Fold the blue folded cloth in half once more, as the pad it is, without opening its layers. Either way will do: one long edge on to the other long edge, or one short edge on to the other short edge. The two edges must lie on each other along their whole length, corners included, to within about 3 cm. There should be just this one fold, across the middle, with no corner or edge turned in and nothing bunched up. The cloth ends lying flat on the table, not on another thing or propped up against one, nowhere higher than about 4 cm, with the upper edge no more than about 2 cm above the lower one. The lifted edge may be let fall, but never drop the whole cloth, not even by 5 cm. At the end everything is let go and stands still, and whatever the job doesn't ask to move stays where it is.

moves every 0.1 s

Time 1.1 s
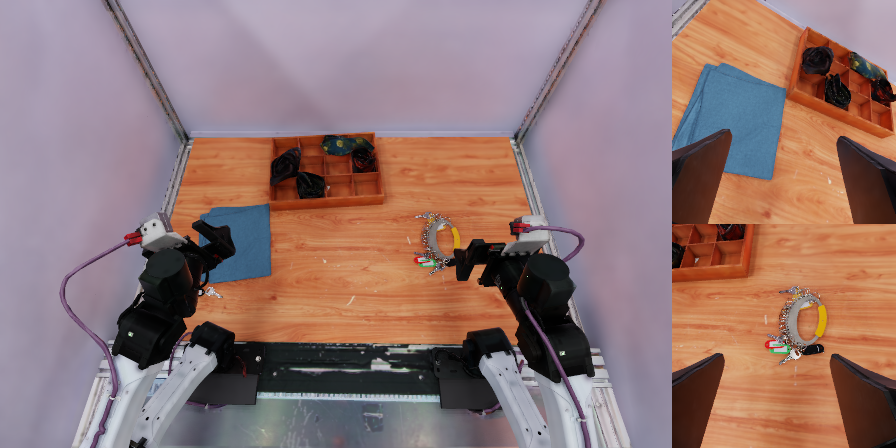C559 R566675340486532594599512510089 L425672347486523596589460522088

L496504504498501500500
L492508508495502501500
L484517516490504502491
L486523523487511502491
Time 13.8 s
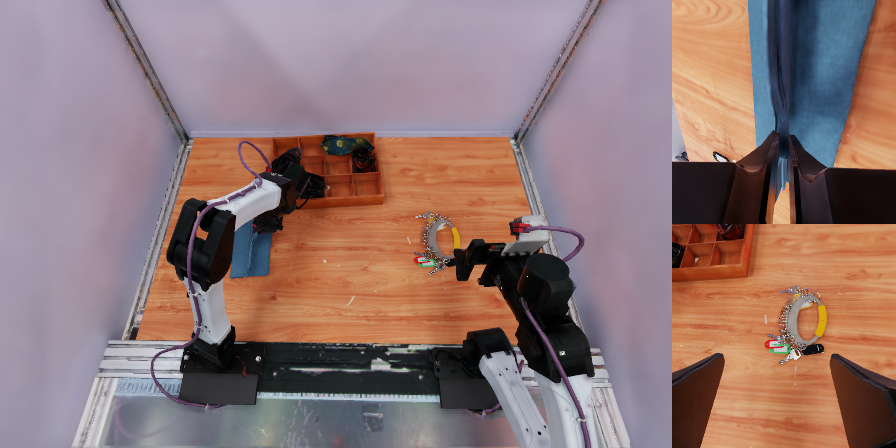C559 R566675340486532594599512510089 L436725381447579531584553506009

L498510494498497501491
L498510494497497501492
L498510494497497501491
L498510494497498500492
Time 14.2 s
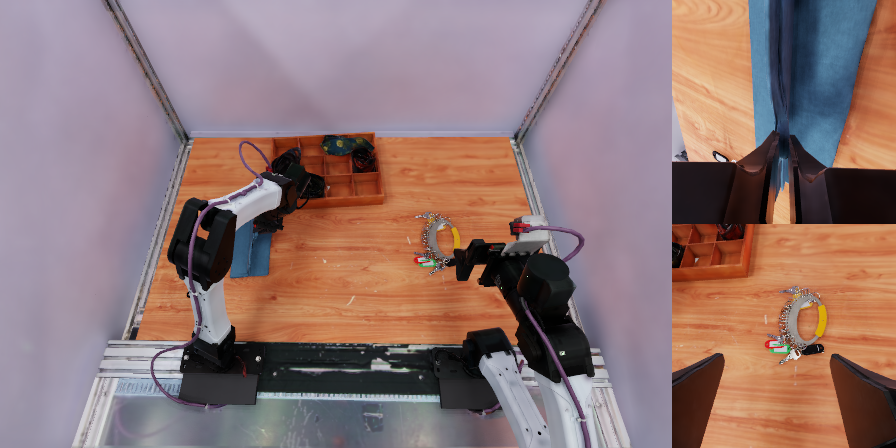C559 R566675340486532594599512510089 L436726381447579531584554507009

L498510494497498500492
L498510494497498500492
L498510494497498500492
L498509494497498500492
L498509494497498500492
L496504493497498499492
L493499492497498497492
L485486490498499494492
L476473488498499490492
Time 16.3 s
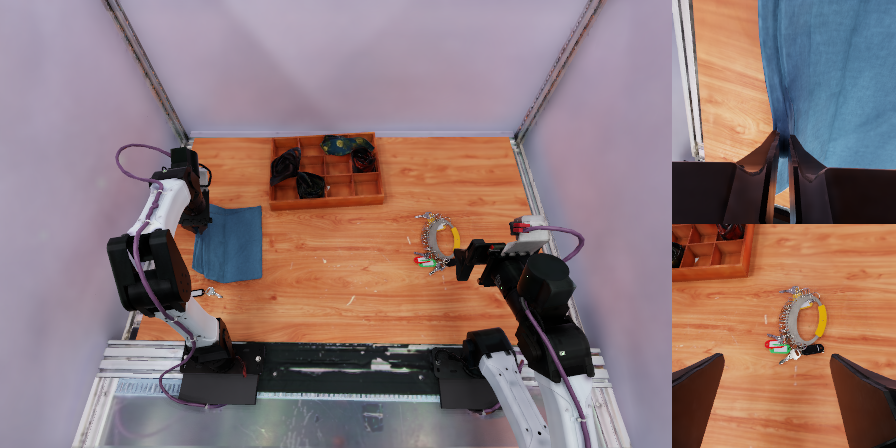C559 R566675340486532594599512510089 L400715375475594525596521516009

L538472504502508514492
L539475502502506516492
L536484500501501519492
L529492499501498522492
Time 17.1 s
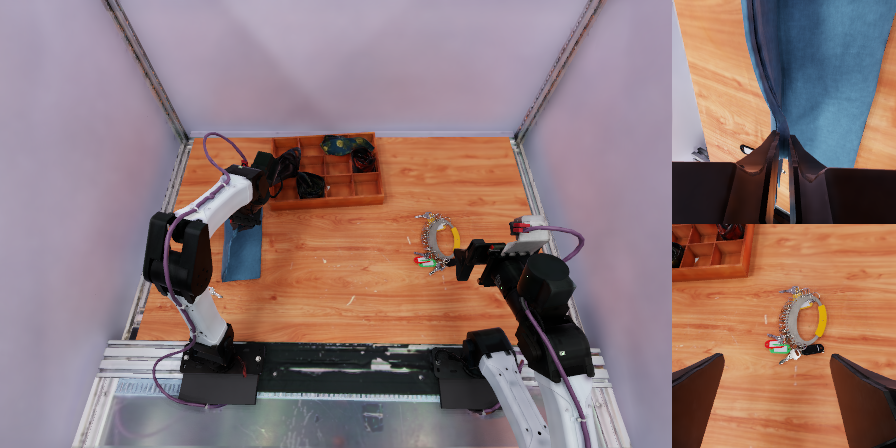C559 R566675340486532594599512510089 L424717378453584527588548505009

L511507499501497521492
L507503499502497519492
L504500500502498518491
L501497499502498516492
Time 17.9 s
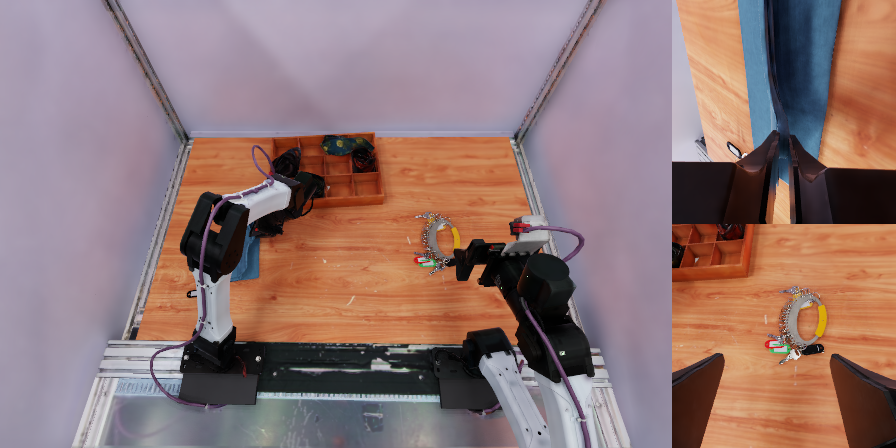C559 R566675340486532594599512510089 L433728379434571525574567507009

L499491499500501510492
L499489499500502509491
L499489499500502509492
L499489499500502509491
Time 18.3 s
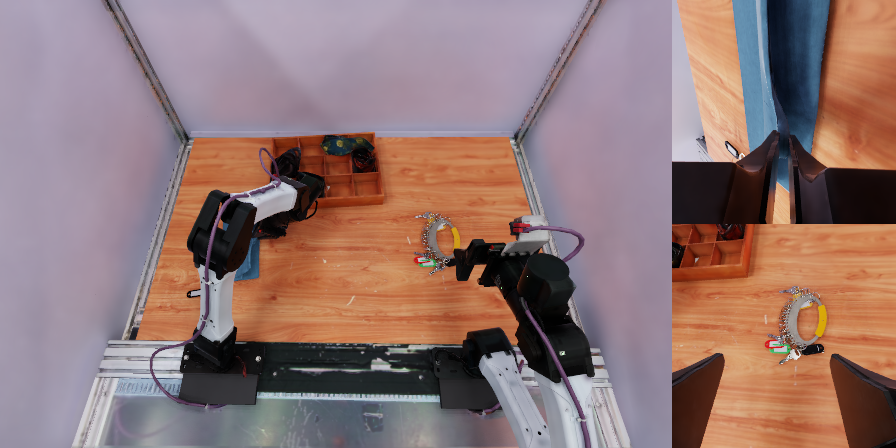C559 R566675340486532594599512510089 L434730379432569525572569508009

L498488499500502508492
L497487499500502507492
L496484498500502506491
L496484499500502506491
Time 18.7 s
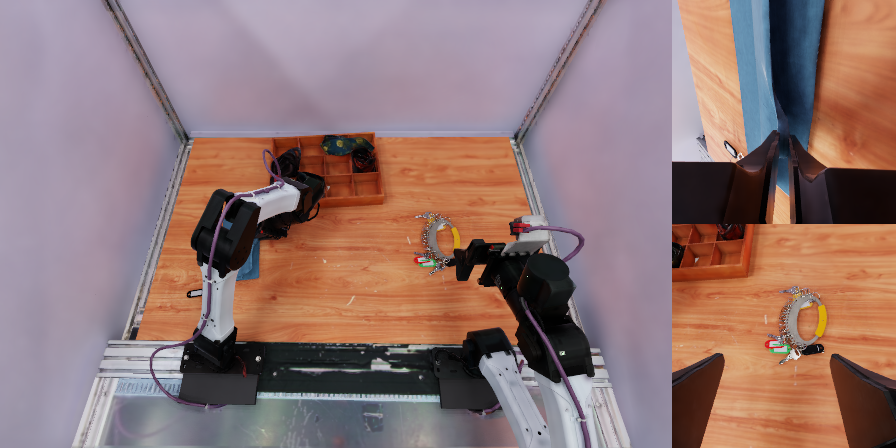C559 R566675340486532594599512510089 L435731379430567525571570508009

L496484499500502506491
L496485499499502505491
L497488499500501504491
L498492499
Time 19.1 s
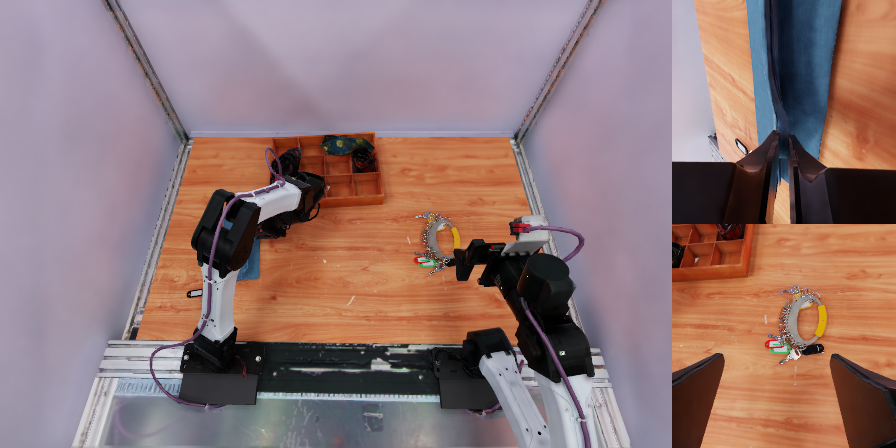C559 R566675340486532594599512510089 L434728379427564526567574506009

L499495500
L500497500
L501498500
L501498500
L501498500
L501498501
hold
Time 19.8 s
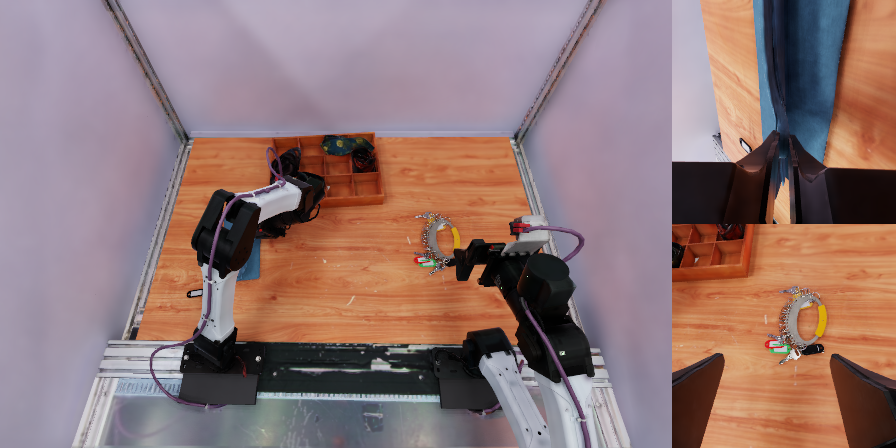C559 R566675340486532594599512510089 L433727379427563526566575506009

hold
hold
hold
hold
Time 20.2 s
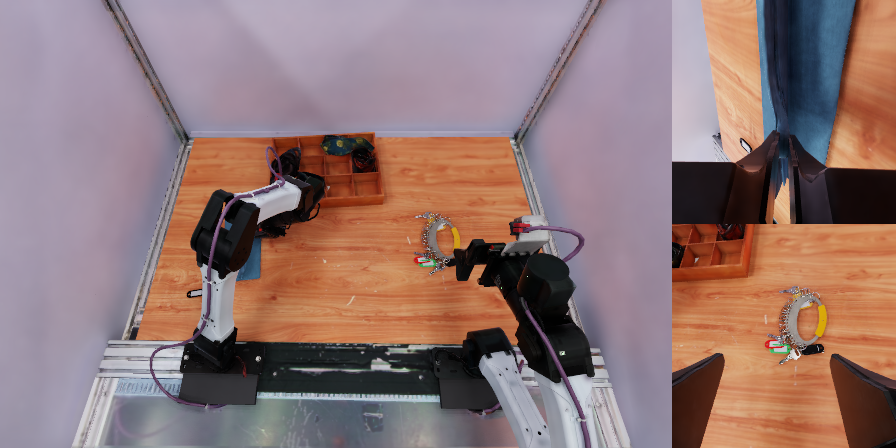C559 R566675340486532594599512510089 L433727379427563526566575506009

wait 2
L501501500500500499521
L501501500500500499521
L501501500500500499520
hold
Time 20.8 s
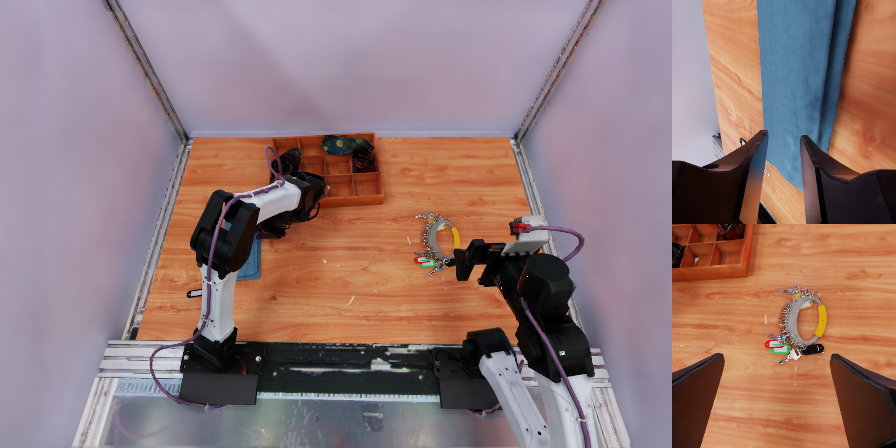C559 R566675340486532594599512510089 L433726379427563526566574507029

hold
hold
hold
L502495500502502497508
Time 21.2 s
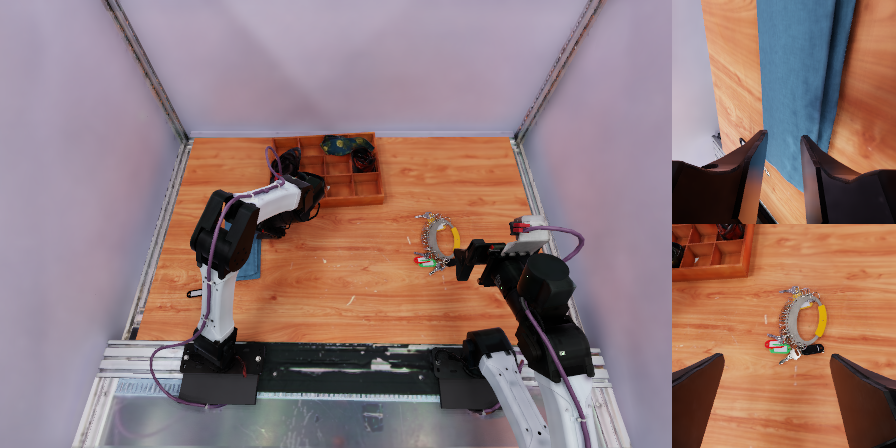C559 R566675340486532594599512510089 L434726379427563526567574507030

L503489500504503494508
L506477501508506490521
L507469499510509488516
L509466499511511486527
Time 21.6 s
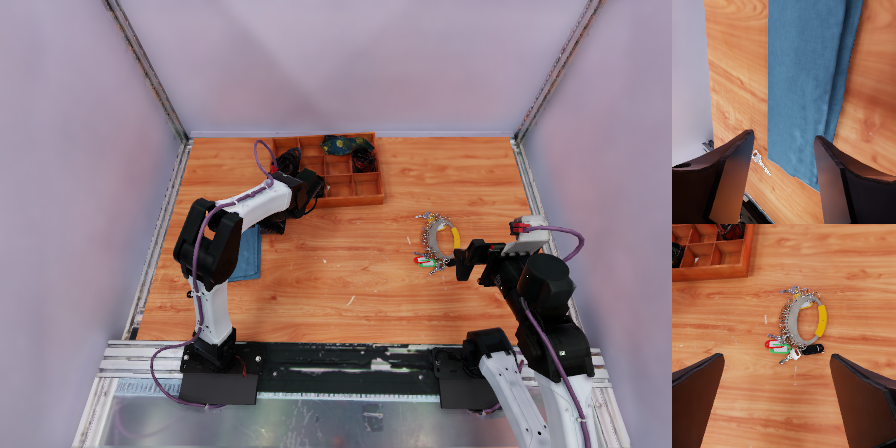C559 R566675340486532594599512510089 L435717379435567536575566512054

L511467499511512486517
L512471501511512486526
L512475502510512487516
L511485502507510490516
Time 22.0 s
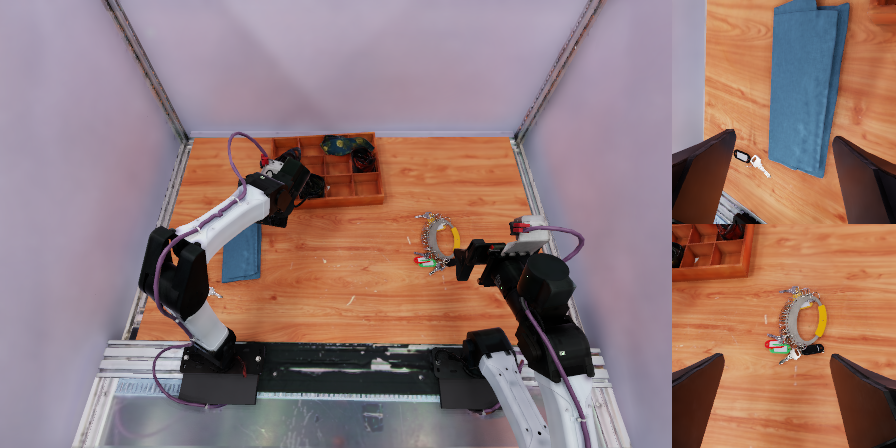C559 R566675340486532594599512510089 L437704379450570552585551513083

L510492503504509493506
L507502503501506496500
L505510502498505499500
L503512501497504501500
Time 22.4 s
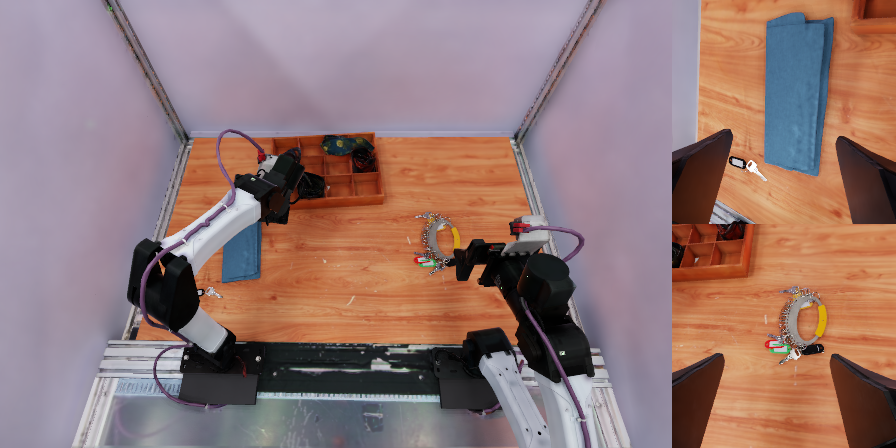C559 R566675340486532594599512510089 L439700379456570556588546512087

L502512501498503501500
L502511502
L502511502
L502508502
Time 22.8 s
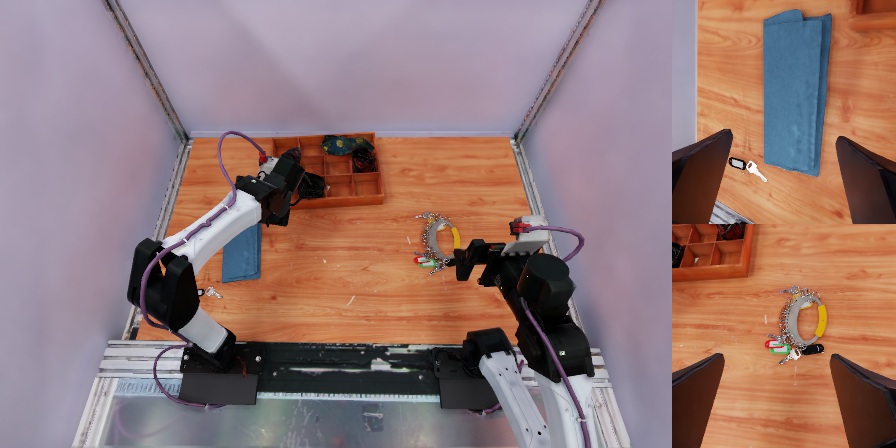C559 R566675340486532594599512510089 L439702379457571556588546510087

L502506502
L501504502
L501504501
L500503500
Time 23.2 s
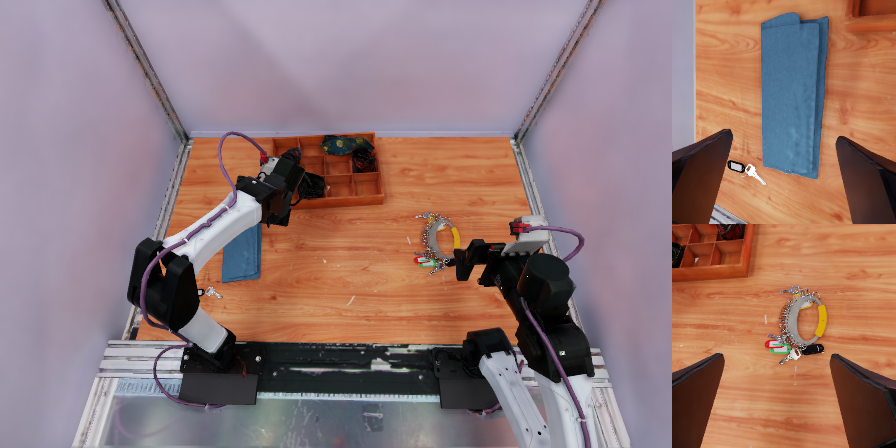C559 R566675340486532594599512510089 L439702379458570557588546509087

L500503500
L500503500
L500502499
hold
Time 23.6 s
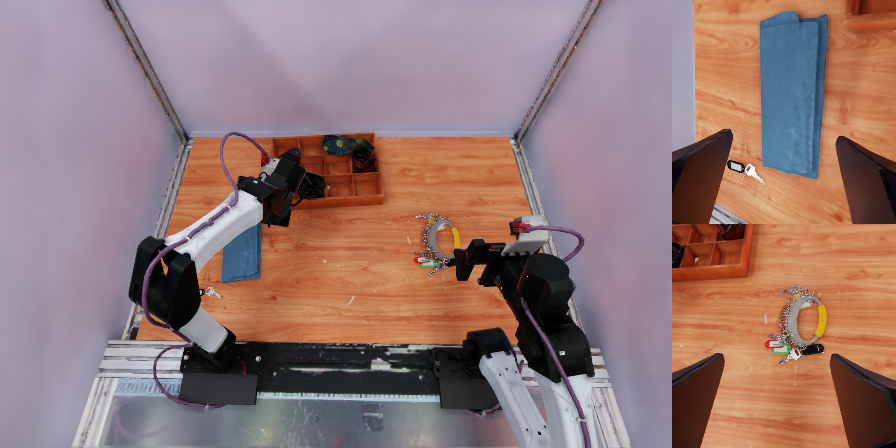C559 R566675340486532594599512510089 L440703379457571557588546508087

hold
hold
hold
hold
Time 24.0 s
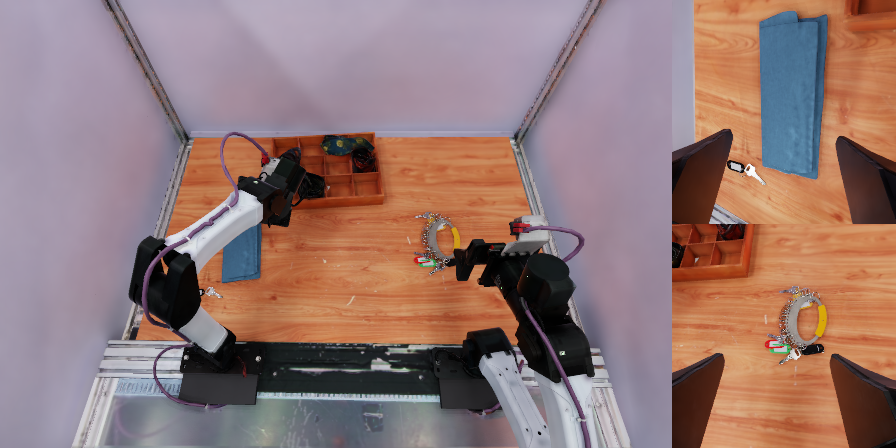C559 R566675340486532594599512510089 L440703379457571557588546508087

hold
hold
hold
hold
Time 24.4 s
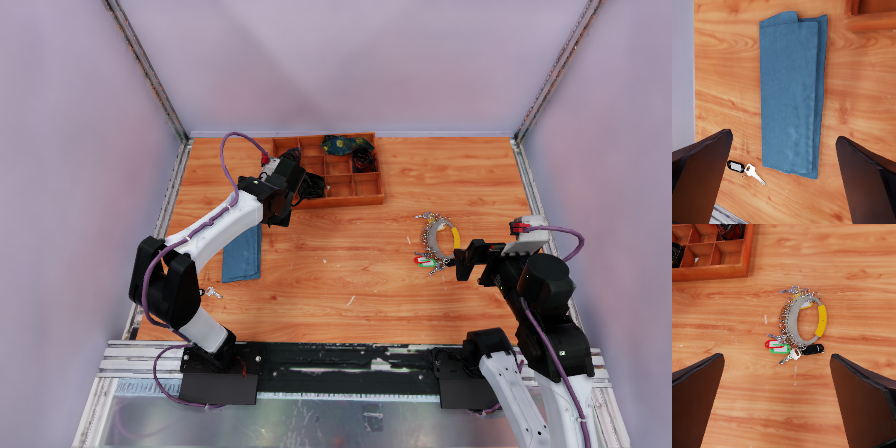C559 R566675340486532594599512510089 L440703379457571557588546508087

hold
hold
hold
hold
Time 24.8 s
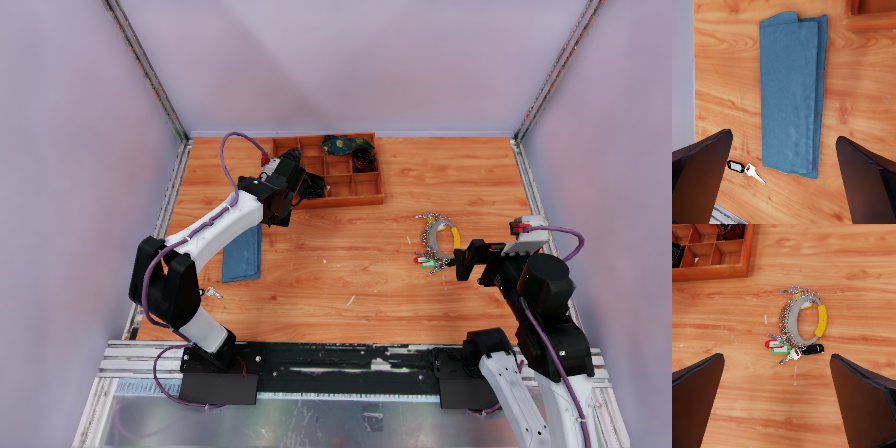C559 R566675340486532594599512510089 L440703379457571557588546508087

done
